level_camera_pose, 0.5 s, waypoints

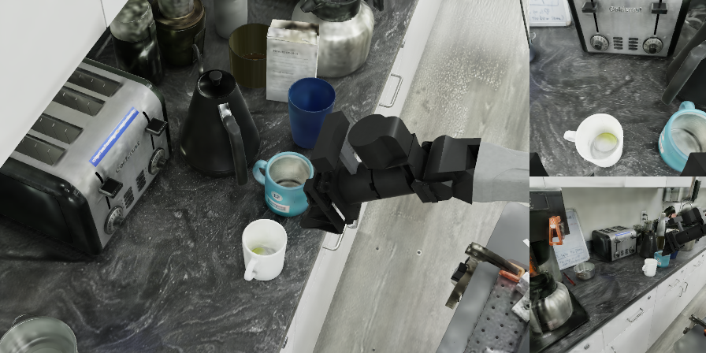R 81 931 627, -79 58 21, 30 6 95, 43. Camera 1072, 1 80 60, 100 -1 0
R520733407421558521530506595043

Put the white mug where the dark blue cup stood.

R506737411421558520529506595042
